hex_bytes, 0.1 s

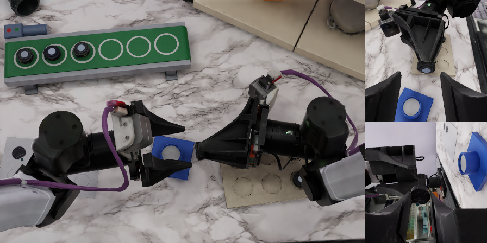R 51 745 235, -98 8 19, 7 99 -7, 28. L 7 726 231, 98 6 18, 19 -4 -98, 55. Camera 853, 1 94 35, 100 -1 0

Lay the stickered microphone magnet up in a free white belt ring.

7FF803804800800800CB17FE807822800800800584
